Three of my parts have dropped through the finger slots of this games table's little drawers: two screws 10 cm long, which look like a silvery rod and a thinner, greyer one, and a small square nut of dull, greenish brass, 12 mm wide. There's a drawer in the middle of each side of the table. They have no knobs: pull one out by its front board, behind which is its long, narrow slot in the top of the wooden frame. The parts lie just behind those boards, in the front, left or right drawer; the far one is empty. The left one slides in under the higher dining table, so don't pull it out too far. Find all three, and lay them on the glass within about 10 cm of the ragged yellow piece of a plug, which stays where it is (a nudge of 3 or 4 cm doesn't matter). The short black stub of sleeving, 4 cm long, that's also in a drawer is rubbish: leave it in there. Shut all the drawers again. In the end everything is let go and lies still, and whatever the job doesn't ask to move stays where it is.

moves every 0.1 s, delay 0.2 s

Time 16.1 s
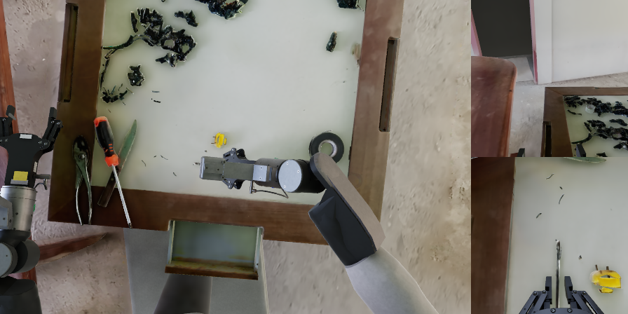C592 R496740241443582502512505599016e581670176 L411694270505525597600500495070e412688126

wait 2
R500485498
R501470497
R502473487501500502500
R504484475502500503500
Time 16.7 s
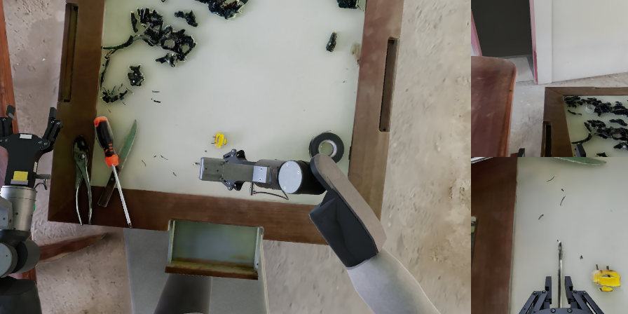C592 R497736241443582502512506599017e583669175 L411694270505525597600500495070e412688126

R506497464501499503500
R507502461501499503500
R507504460500499503500
R507503460499499503500
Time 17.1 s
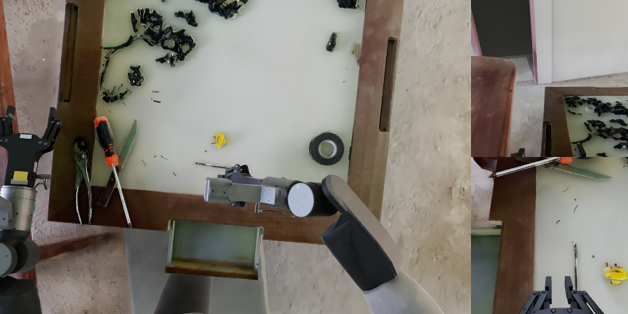C592 R498730230439579505511503599017e590661166 L411694270505525597600500495070e412688126

R507503461500499503500
R508504460500499503500
R508504459499500503500
R507504459499500503500
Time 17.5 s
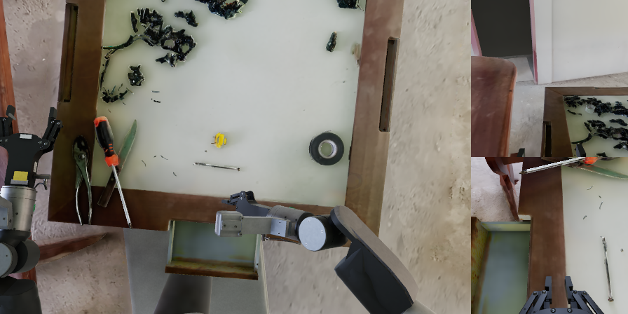C592 R501730216434575506510501599017e596651158 L411694270505525597600500495070e412688126

R507504458499499503500
R507504458499499503500
R507504458499499503500
R507504457499499503500
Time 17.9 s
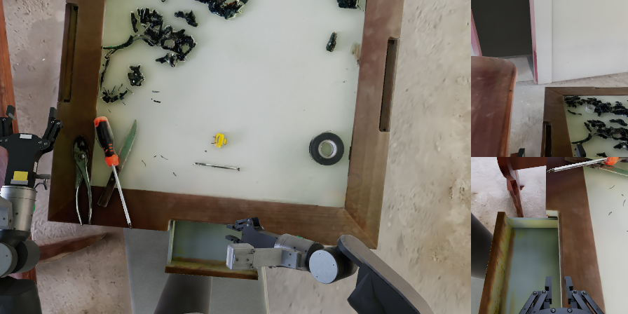C592 R503730204431572507510500599017e599640153 L411694270505525597600500495070e412688126

R507504457499499503500e499485477
R507504458499500503500e495490469
R506504461499501502500
R507505462499501501500
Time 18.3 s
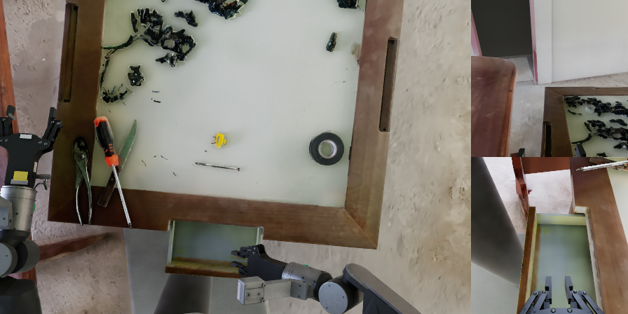C592 R506731189427568506508499600017e600631148 L411694270505525597600500495070e412688126

R507506463e489494466
R507508463e486496462
R505515476
R503522485
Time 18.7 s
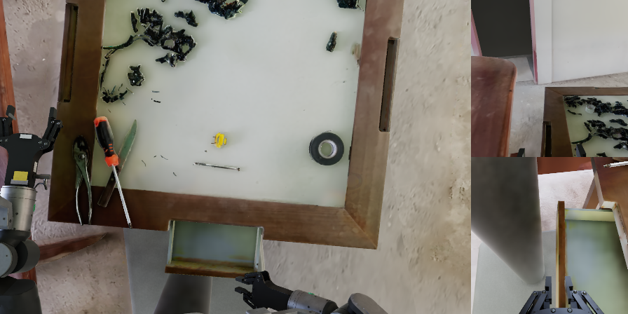C592 R508733174426567506507499600017e598629137 L411694270505525597600500495070e412688126

R502518502
R500511512
R501504520
R502501523
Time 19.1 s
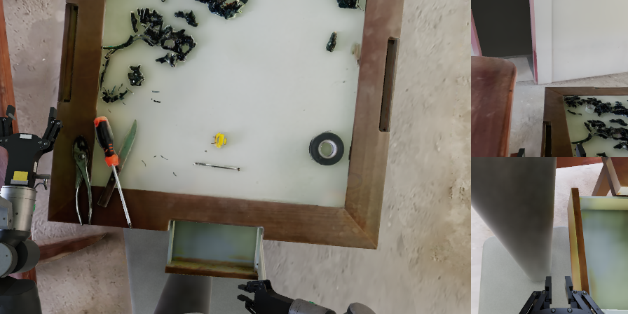C592 R510740169426567506508500600017e596632132 L411694270505525597600500495070e412688126

R503500531501500499500e500512506
R504500537501500498500e500514509
R503500528
R502500525502500499500
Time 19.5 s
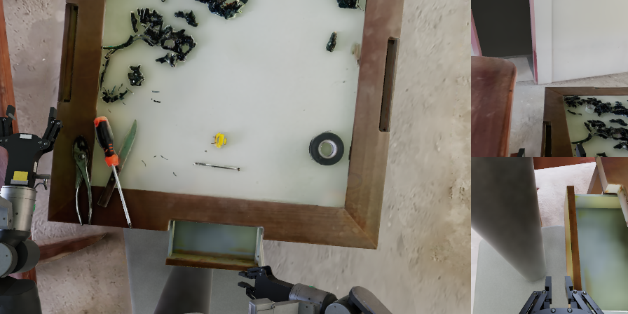C592 R510741179427568505508502600017e596637135 L411694270505525597600500495070e412688126

R502500523500500499500
R503499526501501498500
R502499518
R501499514
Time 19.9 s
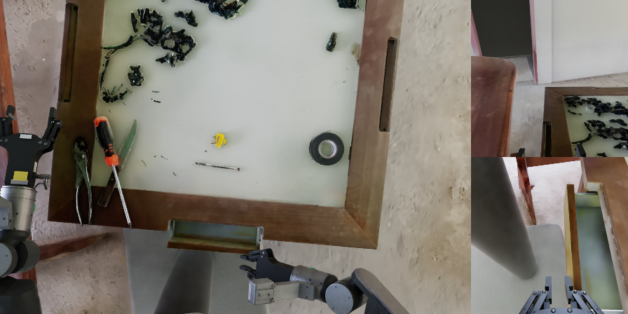C592 R511741187428569505509501600017e596640138 L411694270505525597600500495070e412688126

R500499513
R501500513
R501500511
R501500510500500499500
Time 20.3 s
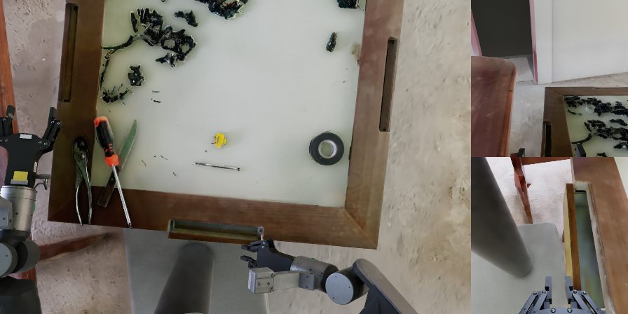C592 R512741192429570506509500600017e596642140 L411694270505525597600500495070e412688126

R501500510
R501499510
R501499509
R500499506
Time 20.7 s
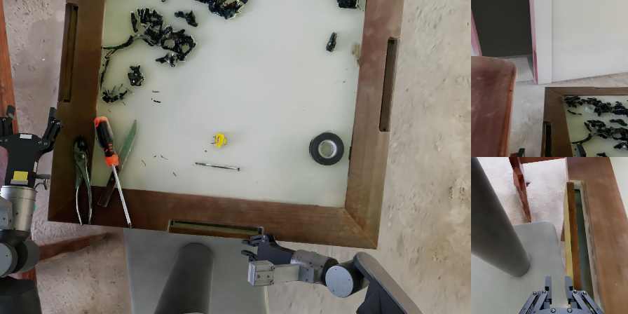C592 R512741195429571506509501600017e596643141 L411694270505525597600500495070e412688126

R501499506
R501499506
R501499506
R501499506
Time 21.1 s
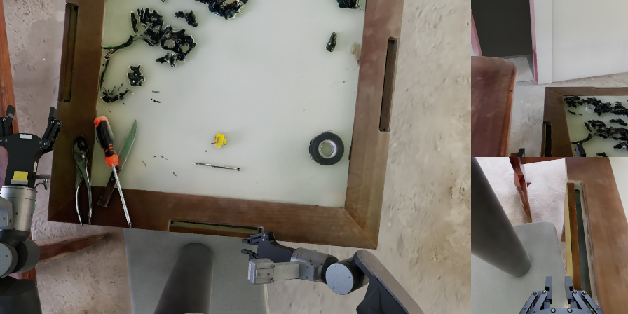C592 R512741195429571505508502600016e596643142 L411694270505525597600500495070e412688126

R501499506
R501499505
R501499505
R501499505
R501499505
R501499505
R501499505
R501499505
R500488503
R500477500
R505472504501503499508
R511473505498505499507
R518484511497509498505
R524496517497513498500
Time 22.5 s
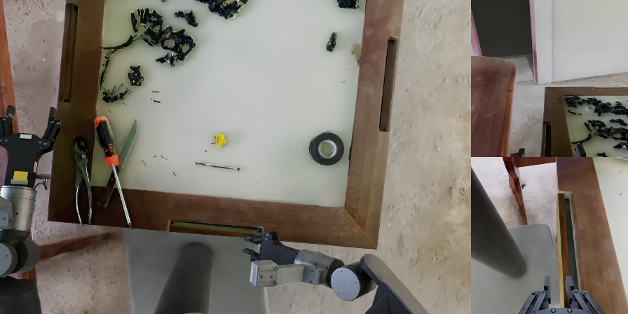C592 R513732198430571509512500599021e597637140 L411694270505525597600500495070e412688126

R526500520497514498500e490508479
R527501522497514497500e489511481
R526499526498515498500
R526499525497515498500
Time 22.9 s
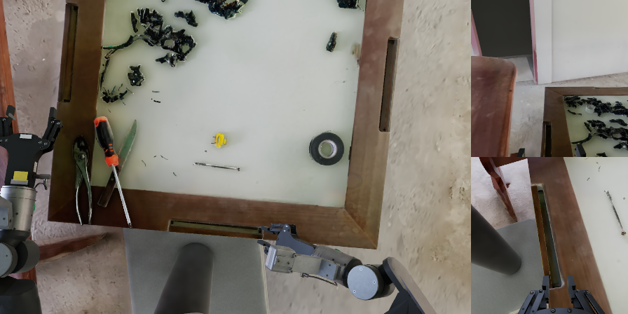C592 R523730205435574517529503596024e596636134 L411694270505525597600500495070e412688126

R526500524497515498500
R526500525498514498500
R526500524498514498500
R526499525498514498500e495512497
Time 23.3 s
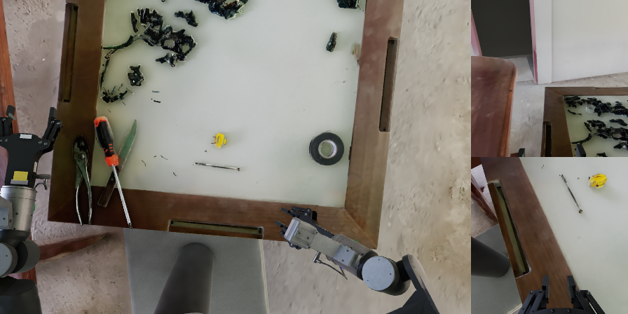C592 R535730217443577528551506586024e593640130 L411694270505525597600500495070e412688126

R526499524498514498500
R526499525498515498500
R526499525498515498500
R525499525498514498500
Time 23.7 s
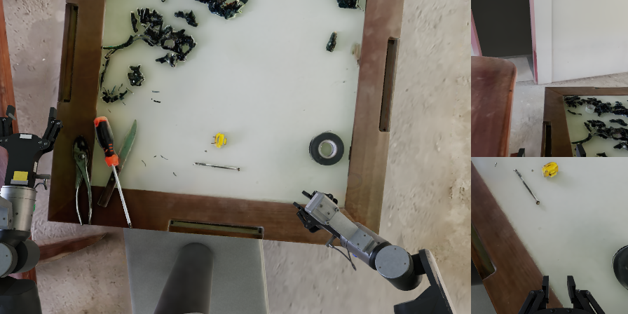C592 R544730225452580535566507575024e592643130 L411694270505525597600500495070e412688126

R525499525498514498500
R525499526498514498500
R525499525498514498500
R525499525498513498500
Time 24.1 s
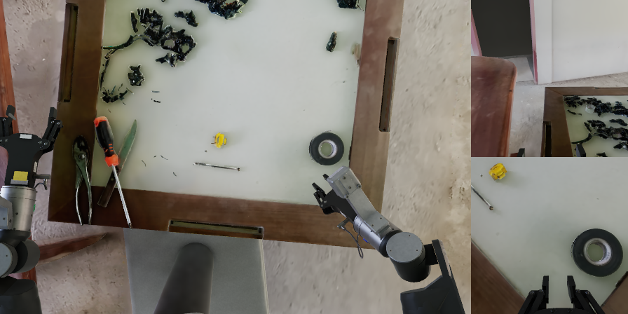C592 R557730237464583542582507556024e591648133 L411694270505525597600500495070e412688126

R524499525498513499500
R525499526498514498500
R525498526498514498500
R523498526498514499500
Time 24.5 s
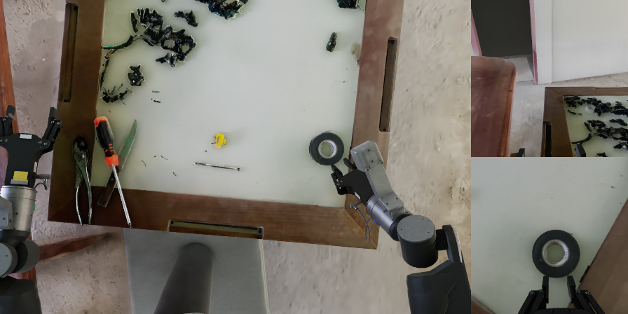C592 R566730245475586544591506540024e591653138 L411694270505525597600500495070e412688126

R524499526498514499500
R523498527498514498500
R523498527499514498500
R522498527499514499500
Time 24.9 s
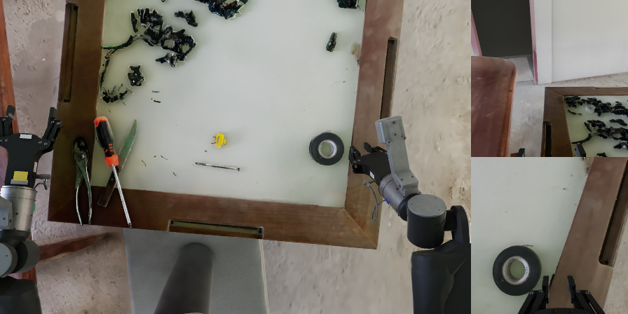C592 R578730255488589544598504520024e589660146 L411694270505525597600500495070e412688126

R523500526498513499500e496511528
R522499528499512499500e498506530
R514499517499507499500
R510501514500504500500
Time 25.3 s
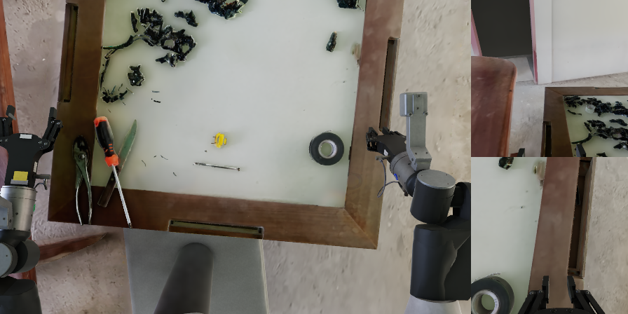C592 R588731264499590543600501500024e586666156 L411694270505525597600500495070e412688126

R512506513500504500500
R513506514500504500500e508490516
R508503510e510486511
R510503506
